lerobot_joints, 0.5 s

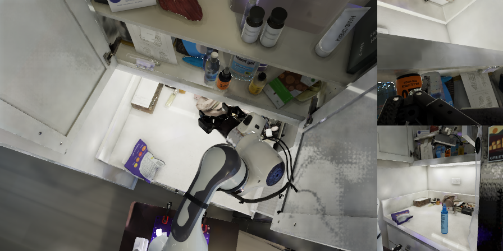R joints -34 -21 11 -108 57 110 -62, 563 -25 576, 64 55 -54, -54 82 19, 87. Camera 224 -11 1433, 29 6 -95, 19 -98 0
{"j1.pos": -34.4, "j2.pos": -21.2, "j3.pos": 11.1, "j4.pos": -107.9, "j5.pos": 57.4, "j6.pos": 109.7, "j7.pos": -61.6, "grip.pos": 100}

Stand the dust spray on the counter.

{"j1.pos": -40.7, "j2.pos": -16.1, "j3.pos": 13.4, "j4.pos": -98.4, "j5.pos": 68.2, "j6.pos": 111.1, "j7.pos": -74.7, "grip.pos": 100}
